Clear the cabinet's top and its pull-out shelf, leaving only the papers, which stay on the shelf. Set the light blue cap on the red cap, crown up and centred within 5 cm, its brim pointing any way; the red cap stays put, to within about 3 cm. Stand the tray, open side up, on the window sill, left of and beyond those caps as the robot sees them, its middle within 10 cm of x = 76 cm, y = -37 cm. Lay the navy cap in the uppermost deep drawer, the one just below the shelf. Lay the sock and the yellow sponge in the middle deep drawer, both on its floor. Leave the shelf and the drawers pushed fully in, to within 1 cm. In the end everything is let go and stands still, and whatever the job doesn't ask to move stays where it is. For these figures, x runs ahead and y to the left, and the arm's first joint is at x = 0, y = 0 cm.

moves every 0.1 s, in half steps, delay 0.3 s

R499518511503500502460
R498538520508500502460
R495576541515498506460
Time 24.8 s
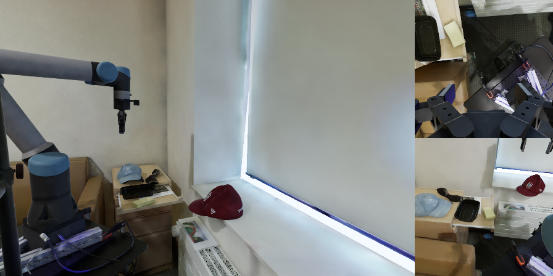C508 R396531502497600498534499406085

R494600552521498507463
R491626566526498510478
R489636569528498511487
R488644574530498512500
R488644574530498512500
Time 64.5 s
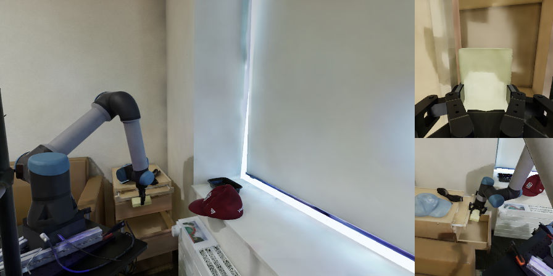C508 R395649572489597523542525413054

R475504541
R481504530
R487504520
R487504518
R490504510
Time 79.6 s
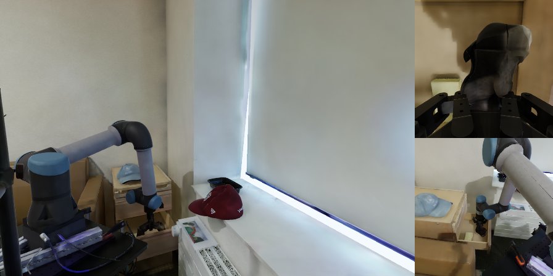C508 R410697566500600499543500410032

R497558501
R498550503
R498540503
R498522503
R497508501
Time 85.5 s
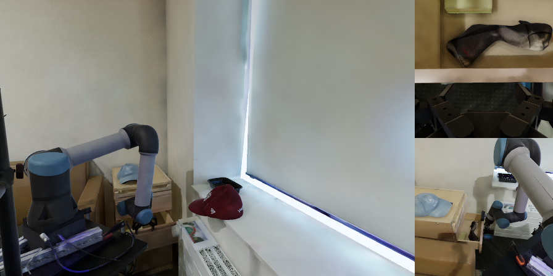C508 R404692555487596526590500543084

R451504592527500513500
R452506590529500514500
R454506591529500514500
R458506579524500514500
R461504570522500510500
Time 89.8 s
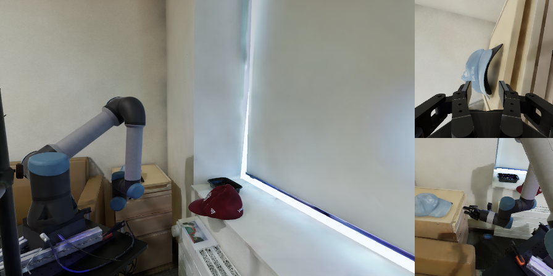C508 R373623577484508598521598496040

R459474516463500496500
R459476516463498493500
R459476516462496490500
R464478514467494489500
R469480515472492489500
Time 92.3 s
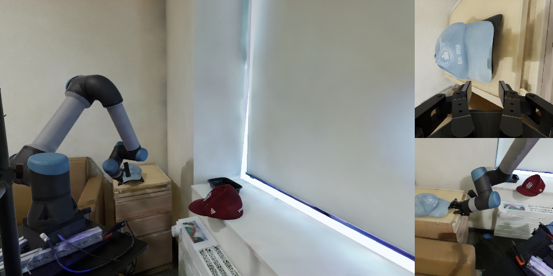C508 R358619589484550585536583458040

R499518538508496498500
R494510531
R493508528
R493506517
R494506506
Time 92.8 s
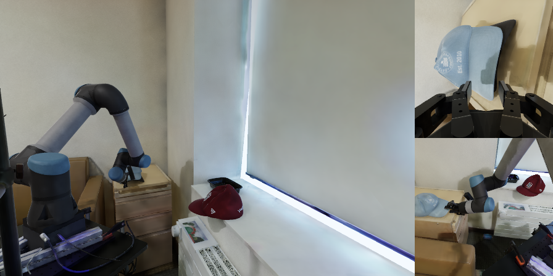C508 R360623600482541589541586469040

R497500498510496499500
R497492498519492499500
R497486496525490500500
R497486496526488503500
R497486496526486503500
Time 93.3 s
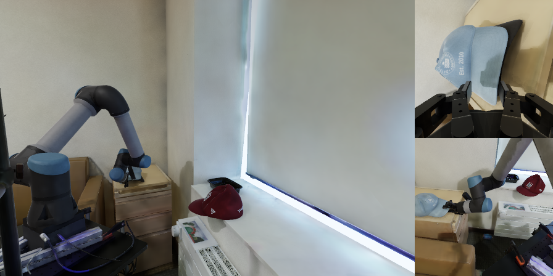C508 R359622602480536591542587475040

R497488498524484502500
R493492508518480501500
R493496517513474501500
R494498519510472499500
R495498518508474498500
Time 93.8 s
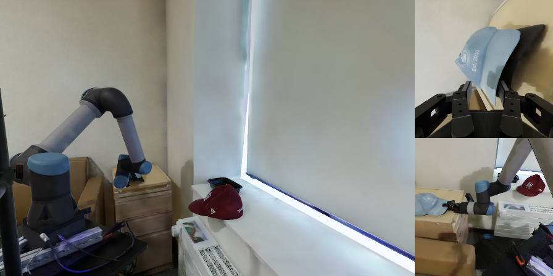C508 R358617602469517594542591498040

R497502510503484499500
R498504503500494500500
R501506498
R501506498
hold
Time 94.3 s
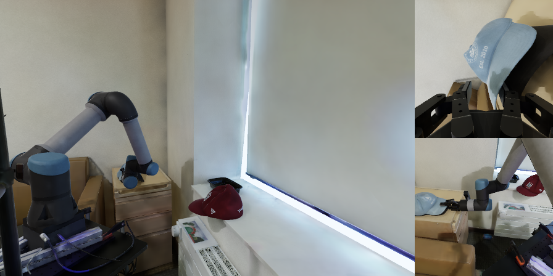C508 R357616606454512588542590509040

hold
hold
hold
hold
hold
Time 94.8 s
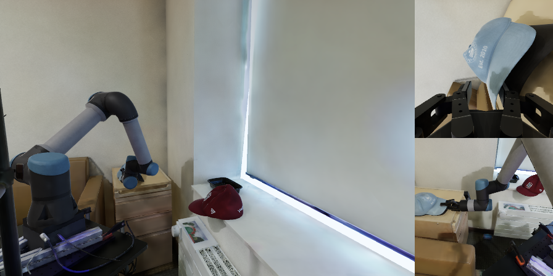C508 R357617605455513588543590509040

R503500502502500501460
R504500505503500499460
R506500506504500500460
R505502507504500500476
R506502506504500500489
R506502506504498500489
R503480502504498500490
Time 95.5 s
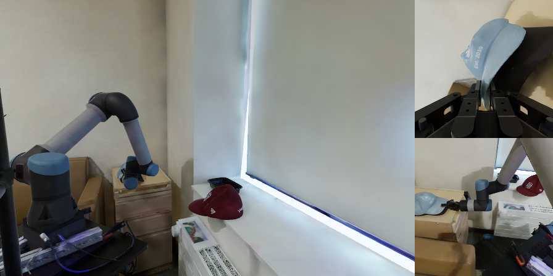C508 R357617606455511588543590511010

R502458501506500501490
R502422497509500500490
R504400497512500502490
R504394497512500502490
R504402497512500502490
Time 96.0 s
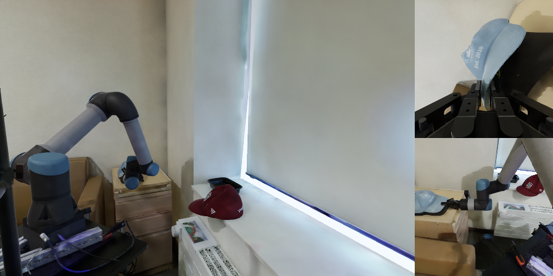C508 R358611607454507589542589515010

R502426497509500500490
R501444498506500501490
R500472500
R500486500
R500494500
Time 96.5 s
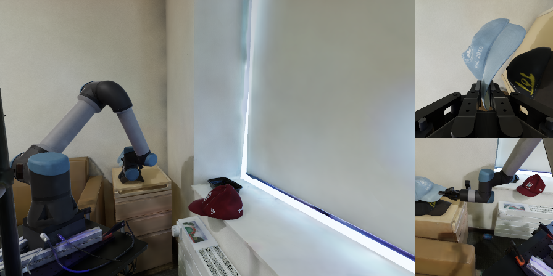C508 R359593606454499589541588522010

R500494500
hold
hold
hold
R506494481500510500490
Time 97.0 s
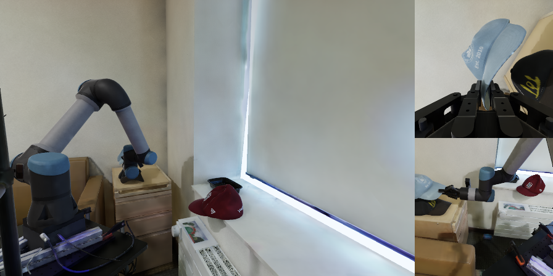C508 R359591606454499589541589523010

R513488461498520499490
R525474422498542499490
R534464398497556498490
R544456369497570498490
R548452362496574495490
R554454358497578496490
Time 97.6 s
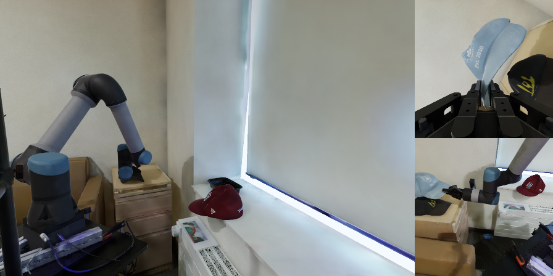C508 R363587594475500597545589512010

R562456361497578496490
R575460370497578498490
R584462375497578496490
R598466387499580497490
R606472392499580497490
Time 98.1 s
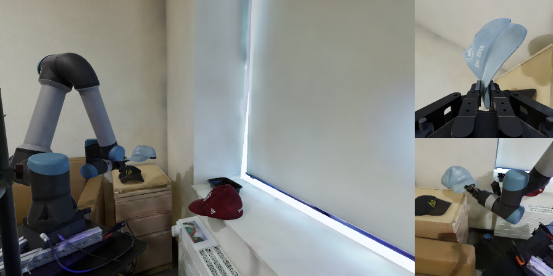C508 R375578565529503596545588484010

R620476405499580497490
R628478411500578496490
R639482424502578497490
R646486428502578497490
R642490435502574497490
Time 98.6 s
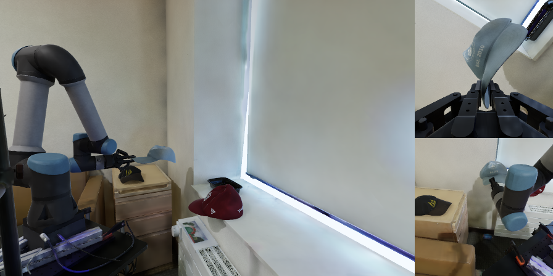C508 R402570538584501554526587457010

R635490436500570496490
R610492447499558497490
R593494456499550497490
R564498472501534498490
R548500479500524500490
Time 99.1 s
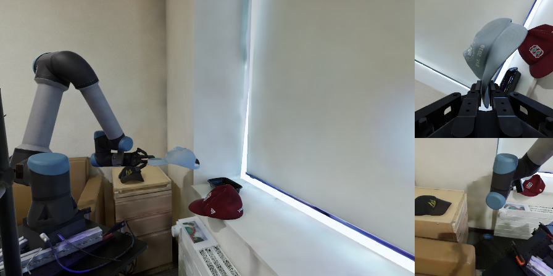C508 R433567523600498499501587451010

R522502489500510500490
R509502496
hold
hold
hold
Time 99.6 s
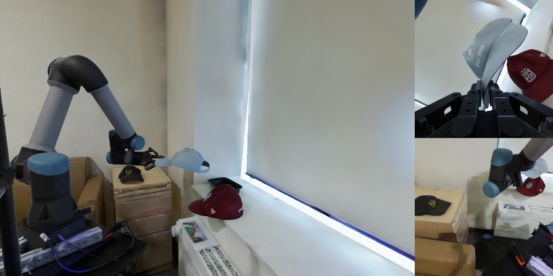C508 R442566518598497482494588452010

hold
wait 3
R521504500498504499490
R540506502498508499490
R576512504497516498490
R597514504497518498490
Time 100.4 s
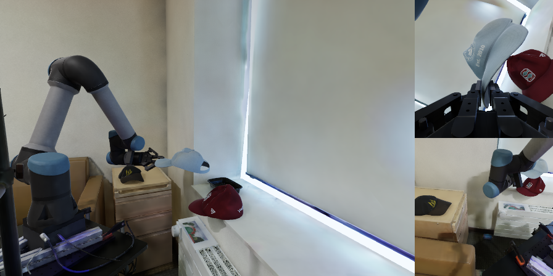C508 R443567519598497482494587451010

R614518502497522498490
R612516501497522496490
R614518502497522496490
R612518501497522496490
R612520501497522498490
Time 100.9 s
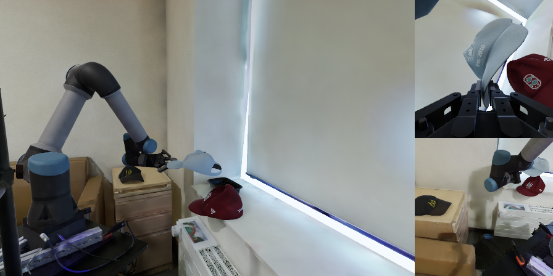C508 R462569520595495470489586451010

R611520503497522498490
R598534500497520498490
R585548500497518498490
R554564498498512499490
R533570498498506499490
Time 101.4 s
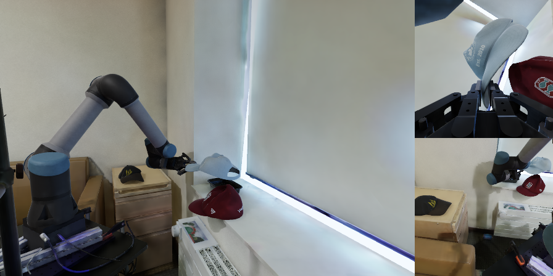C508 R489574521588492453482585451010

R513572498
R506570497
R501564498
R501562498
R501548498
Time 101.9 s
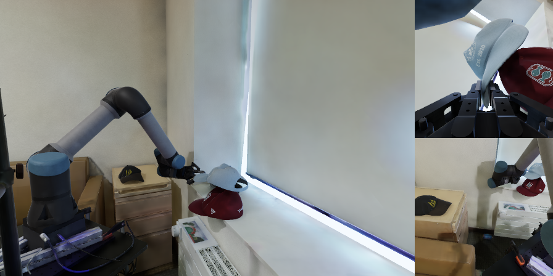C508 R497588521585490449480585451010

R501536498
R501524498
R501522498
R501520498
R501520498
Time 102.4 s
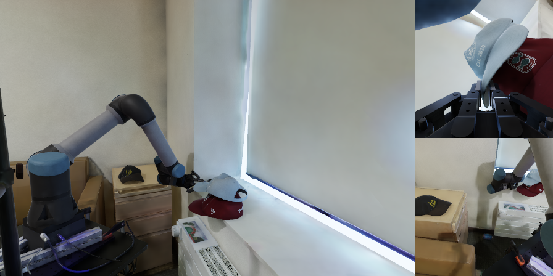C508 R497600521585490449480585451010

R501512498
R501506498
hold
hold
R501502498500500500520
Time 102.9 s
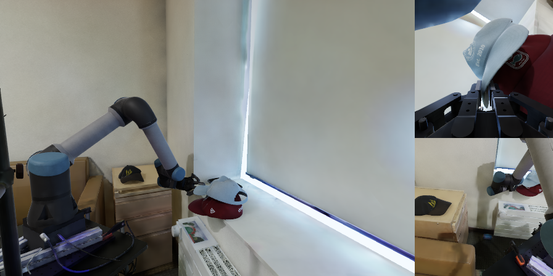C508 R497603521585490449480585451010

R501502498500500500520
R501502498500500500520
R500500500500500500511
hold
hold
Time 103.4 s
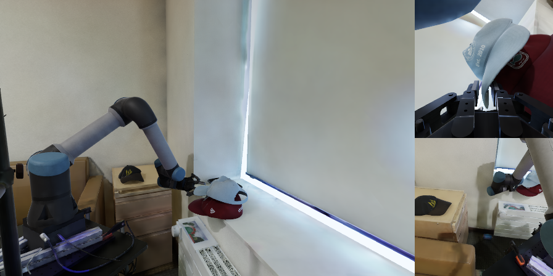C508 R497603521585490449480585451030

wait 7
R486500508
R472502517
R458500527500492500500
R453496531500486500500
R448488535500470500500
R447480537500460500500
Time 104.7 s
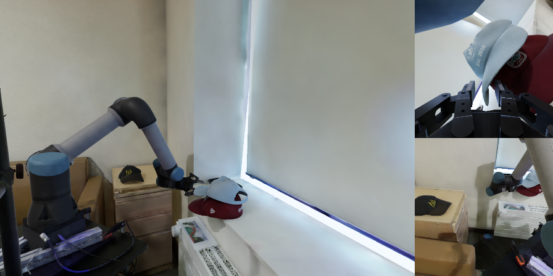C508 R493604523586490449481585451030

R458478529500462500500
R470482525500472500500
R486488513503488499500
R493492508
R499494502
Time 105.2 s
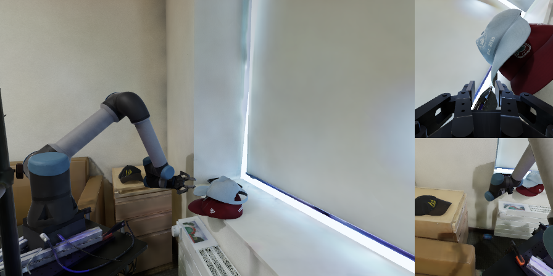C508 R483601529595490472493585447030

R499494502
R499494502
R498494503
R499496502
hold
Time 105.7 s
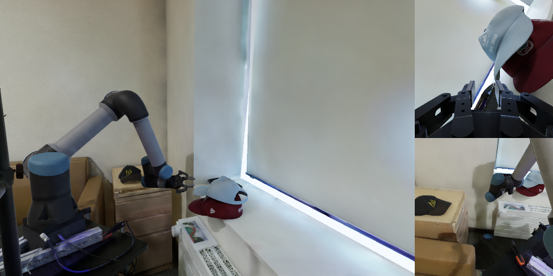C508 R482601530596491473494585448030

hold
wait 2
R503502506504490497540
R507504513510480494540
R506508526521458491540
R501512535529446489540
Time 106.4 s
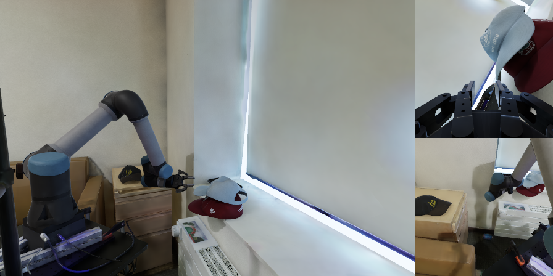C508 R482600530596490474495585448030

R478516547539428492529
R459516553543422497516
R427518556544414507500
R410518555542414510500
R385522562539414517500
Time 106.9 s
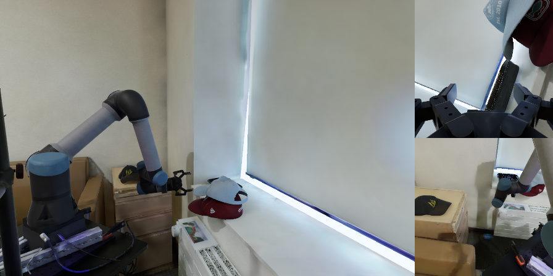C508 R479603539597485517519595474085

R373522571536414518500
R363530581531414518500
R358536585527416513500
R359550588521420507500
R361558587516424500500
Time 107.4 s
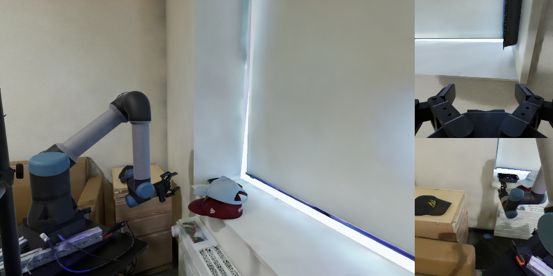C508 R453606555567481571510598517084

R361572576512428495500
R359580563508430493500
R356592543502434492500
R356596532500436491500
R364592518500438491500
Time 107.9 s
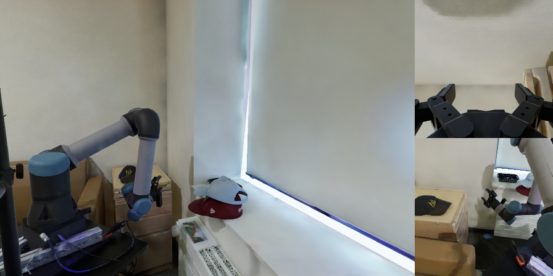C508 R421619574515470594495595531084

R371582513501438494500
R398560509500446496500
R417542509502452497500
R441528508500460496500
R444528505499462497500
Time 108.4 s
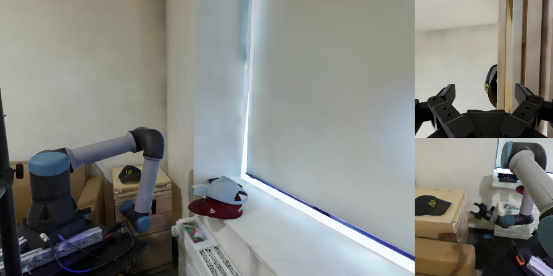C508 R392637579467470589486595527084

R451528505496468495500
R451532502494470494500
R455532502491476492500
R461532501491480492500
R470524508493488496500
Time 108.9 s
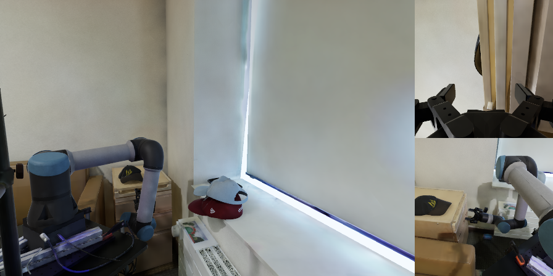C508 R381642581444471578483596523084

R477516517497492498500
R482508520
R487502520
R489500515
R489500515
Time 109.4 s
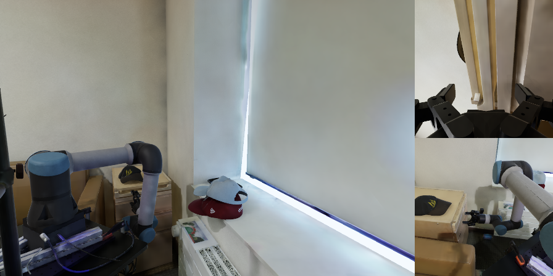C508 R374647583434477571484597516084

R493500508
R495500504
hold
hold
hold
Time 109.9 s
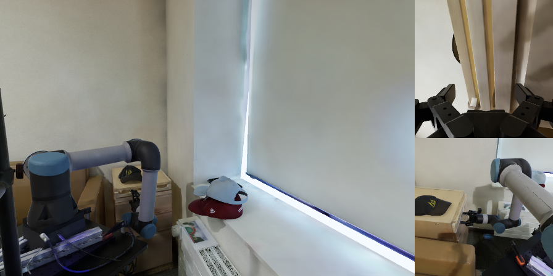C508 R372647586434478571484597516084

hold
R499498502
R498498503
R497498505
R497498505
R497498505
R498498503
R498500503
R498500503
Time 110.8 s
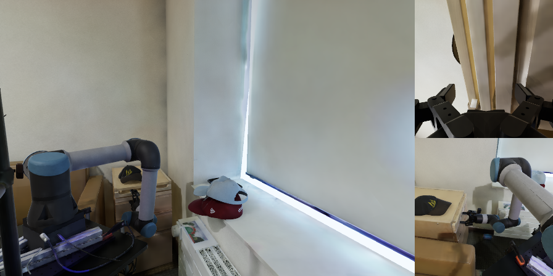C508 R372646587434478571484597516084

R497500505
R498498503
R500498504
R500500504
R499500506
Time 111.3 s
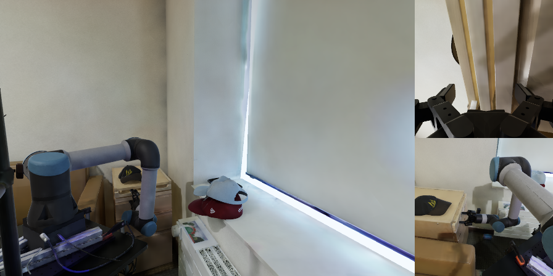C508 R371646588434478571484597516084

R497500505
R498498503
R498500503
R498500503
R497500505
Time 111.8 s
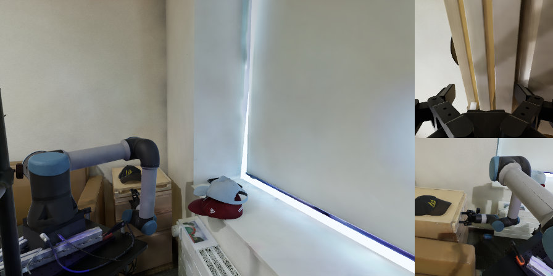C508 R371646589434478571484597516084

R500500500
R500500500
hold
R501502498
R501506503
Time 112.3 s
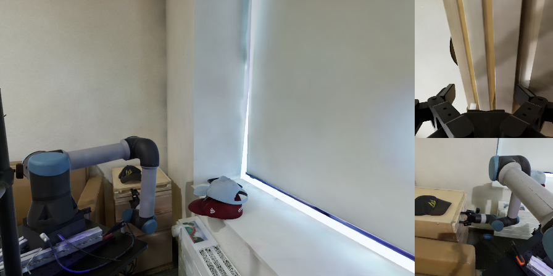C508 R370646589434477571484597516084

R501504503
hold
hold
hold
R498500499
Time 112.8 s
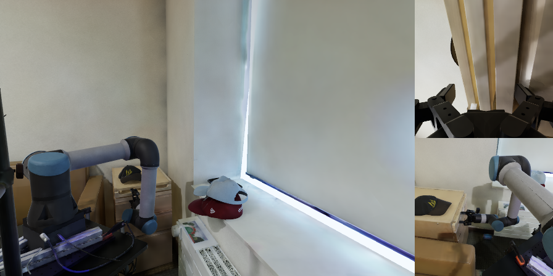C508 R371646589434477571484597516084

R498498499
hold
R500498500
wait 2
R500498500
R500496500
R502496497
R503496495
R508498486
R513498477
R513498477
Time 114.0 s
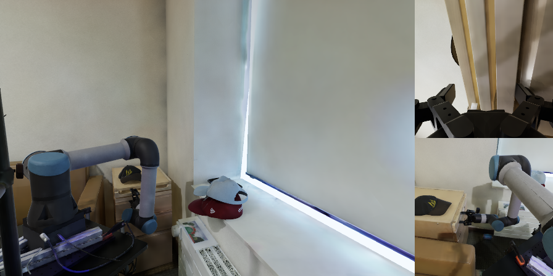C508 R371646589433478571485598516085

R513498477
R514498476
R514498471
R514498471
R514498476
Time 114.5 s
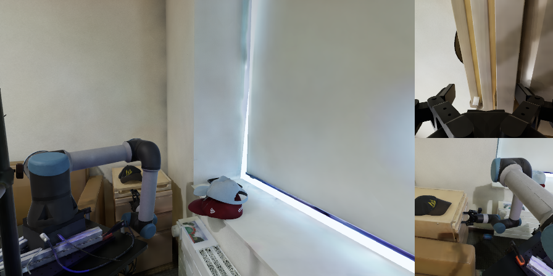C508 R373646584433478571485598516084

R511498481
R509498484
R509498484
R510498483
R510498483
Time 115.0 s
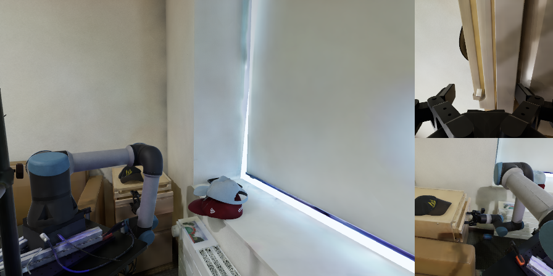C508 R375646580433478571485598516085

R509498484
R508498486
R507498488
R507498488
R506498490
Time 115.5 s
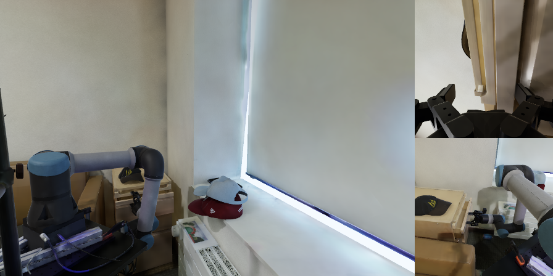C508 R376646576433478571485598516084

R506498490
R506498490
R506498490
R505498491
R504498493
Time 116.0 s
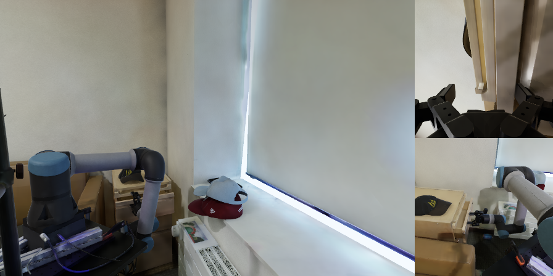C508 R377646574433478571485598516084

R505496491
R505496491
R505496491
R504498493
R505498491
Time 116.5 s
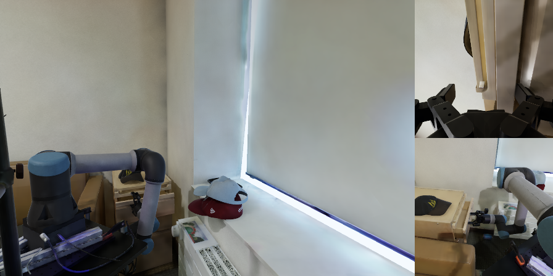C508 R378646573433478571485598515085

R505498491
R505496491
R505496491
R504496493
R503498495
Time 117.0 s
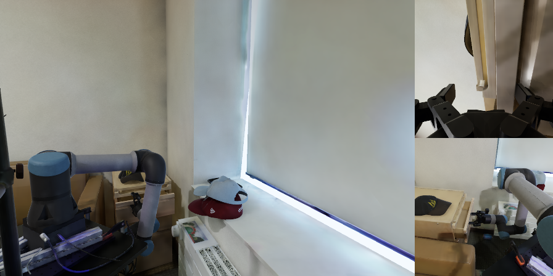C508 R379646572433478571485598516084

R502498497
R502498497
R500500500
hold
R500502500
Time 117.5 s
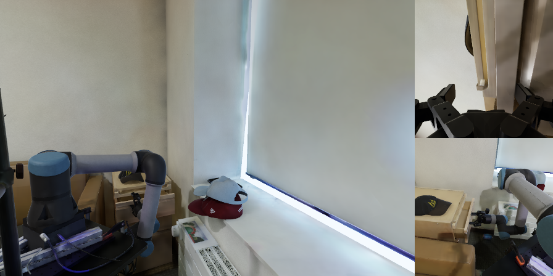C508 R379646572434478571485598516084

hold
hold
hold
hold
hold
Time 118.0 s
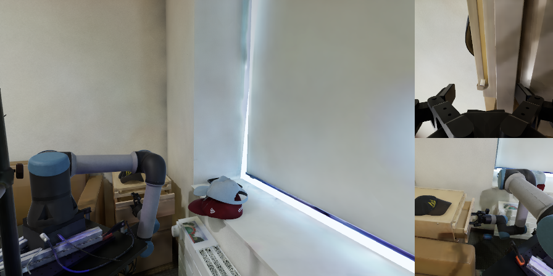C508 R379646572434477571484597516084

R501504494
R502508488
R504508481
R504506481
R504504484491504495500
R506504490487510490500
R504504500478514483500
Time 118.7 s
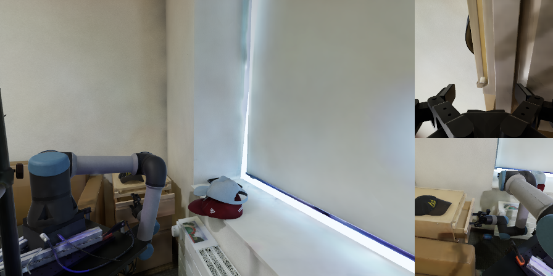C508 R379647569434477571484597517084

R504502509472516480500
R506500515467514477500
R506498515466512474500
R504498514467506472500
R500498512466500471500
